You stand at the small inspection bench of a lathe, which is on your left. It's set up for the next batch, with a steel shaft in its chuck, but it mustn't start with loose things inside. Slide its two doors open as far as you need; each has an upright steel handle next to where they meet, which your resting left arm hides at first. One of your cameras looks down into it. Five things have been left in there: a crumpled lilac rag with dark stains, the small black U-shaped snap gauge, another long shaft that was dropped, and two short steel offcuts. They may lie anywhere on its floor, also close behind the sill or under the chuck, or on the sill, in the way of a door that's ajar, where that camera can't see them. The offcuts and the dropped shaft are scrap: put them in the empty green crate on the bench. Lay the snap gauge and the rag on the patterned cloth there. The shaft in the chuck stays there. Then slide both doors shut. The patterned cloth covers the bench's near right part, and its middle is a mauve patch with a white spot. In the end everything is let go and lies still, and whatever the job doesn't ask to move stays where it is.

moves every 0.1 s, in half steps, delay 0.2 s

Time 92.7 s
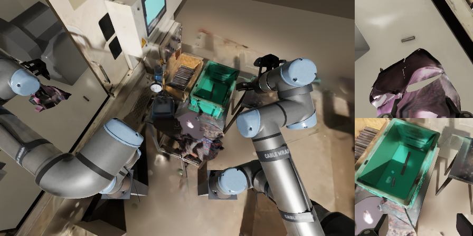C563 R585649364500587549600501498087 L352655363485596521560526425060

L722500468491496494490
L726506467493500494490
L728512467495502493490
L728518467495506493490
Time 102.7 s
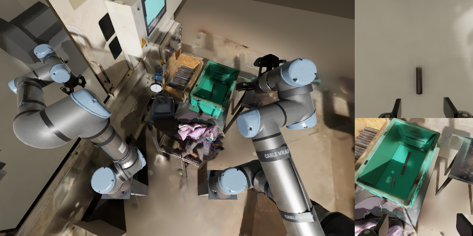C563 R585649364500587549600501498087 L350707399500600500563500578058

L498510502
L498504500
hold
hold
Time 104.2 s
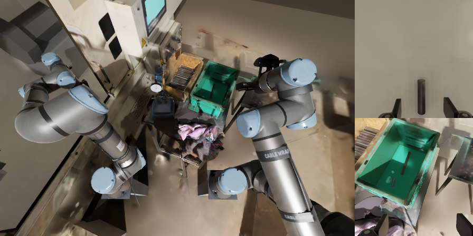C563 R585649364500587549600501498087 L348719400500600500563500578058

L500518500
L500510500500500500460
L500506500500500500468
L500504500500500500481
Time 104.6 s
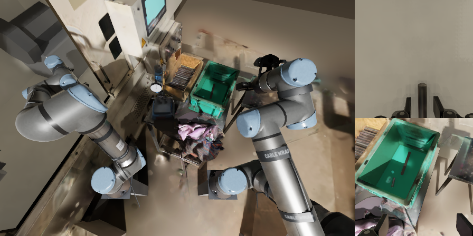C563 R585649364500587549600501498087 L348723400500600500564500577018

L500502500502500500482
L502500500500500500489
L502500500500500500489
L502500500500500500489
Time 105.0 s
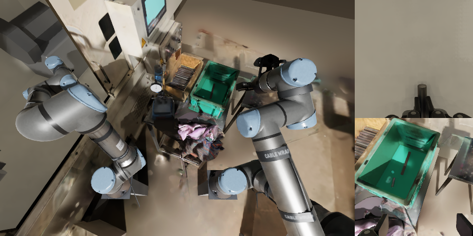C563 R585649364500587549600501498087 L348723400500600500564500577011

hold
L502486500
L502474498
L512442492502500498490
L521408488505500497490
L551380470511502494490
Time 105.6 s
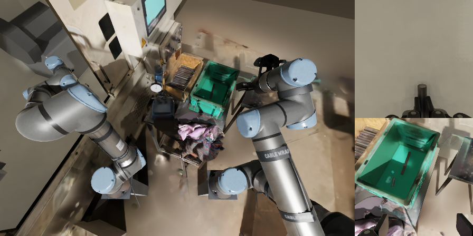C563 R585649364500587549600501498087 L349722400500600500564500577011

L580362454518504494490
L614358437523506491490
L639364424527508489490
L660372422529510488490
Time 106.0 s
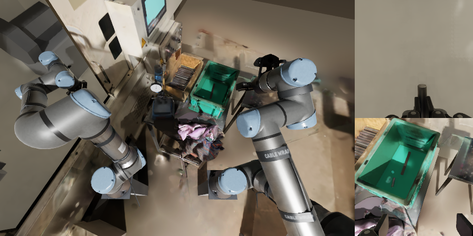C563 R585649364500587549600501498087 L355708396502600505564495576011

L672380423531510488490
L681384429531510488490
L688386436531512490490
L693388448531514490490
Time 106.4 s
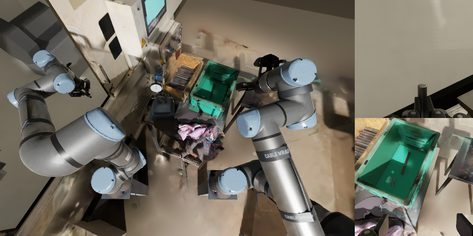C563 R585649364500587549600501498087 L374693387507598517567483573011

L698388457529516490490
L699390467525522489490
L704392474523528491490
L706398485519538490490
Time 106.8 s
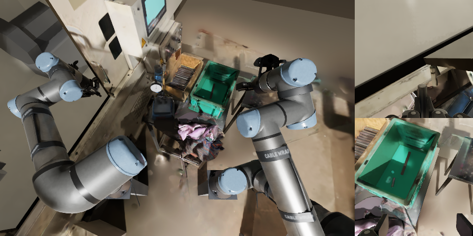C563 R585649364500587549600501498087 L397680381512595528570472566011

L710402492516546491490
L712406503514554493490
L715410508510560494490
L718418514507566495490
